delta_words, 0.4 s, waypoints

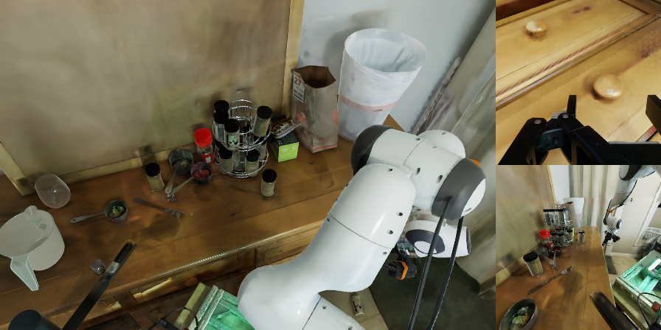R 363 1045 515, -67 67 31, -74 -61 -27, 70. Camera 898, 1 78 63, 100 -2 0

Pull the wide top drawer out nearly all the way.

R left 59 down 46 away 24 tipaway 0 close 1
